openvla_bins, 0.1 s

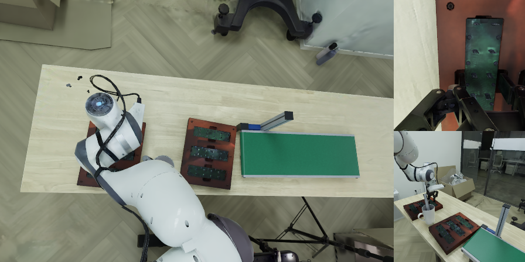R -311 2 937, -18 21 96, -9 97 -23, 47. Camera 1004, 18 -20 -96

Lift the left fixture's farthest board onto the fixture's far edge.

128 128 129 128 128 128 138
